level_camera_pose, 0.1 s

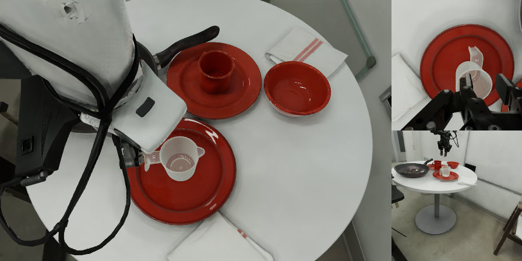R -95 425 195, -1 100 9, -17 -9 98, 36. Camera 640, 0 89 45, 100 -1 0
R476606299499600509483491598036

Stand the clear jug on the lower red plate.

done
